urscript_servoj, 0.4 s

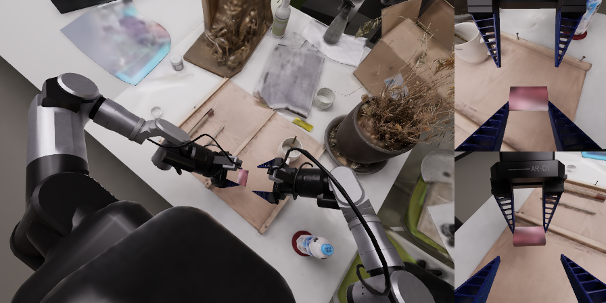R joints -66 -42 71 -67 49 -65 -8, 339 0 123, -34 75 -57, 91 41 0, 89. L joints -51 71 -85 -121 10 12 42, 312 58 103, 33 -72 -62, -91 -42 0, 58. Camera 154 -7 879, 25 19 -95, 61 -80 0
servoj([-1.1534, -0.7383, 1.2346, -1.1726, 0.8628, -1.1268, -0.1375]) # right
rq_move(35) # right
servoj([-0.8827, 1.2418, -1.4910, -2.1079, 0.1685, 0.2154, 0.7368]) # left
rq_move(112) # left

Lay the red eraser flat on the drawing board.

servoj([-1.1422, -0.6534, 1.2719, -1.1623, 0.8885, -1.0548, -0.1241]) # right
rq_move(40) # right
rq_move(213) # left
